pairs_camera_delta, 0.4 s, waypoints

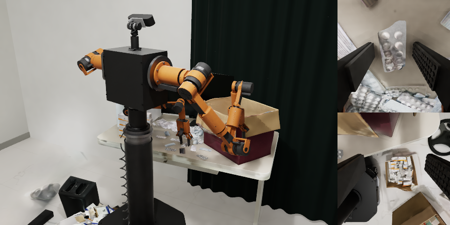R 383 140 1666, 15 84 52, 76 24 -61, 73. L 114 214 2054, 12 86 50, -84 -19 52, 51. Camera 918, 0 -94 -34

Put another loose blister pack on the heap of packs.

R: position x=+0 y=+0 z=+0 rotation rx=+0.1 ry=+0.1 rz=+0.0 | L: position x=-1 y=-2 z=+0 rotation rx=-0.2 ry=+0.0 rz=+0.0 grip=-16
